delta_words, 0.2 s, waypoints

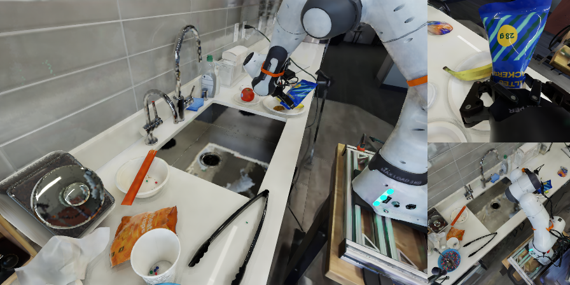R 417 464 975, 75 65 13, 23 -6 -97, 83. Camera 677, 3 60 80, 100 -6 0

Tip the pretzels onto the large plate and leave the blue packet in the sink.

R left 4 up 17 away 13 tipaway 4 ccw 1 tipright 6
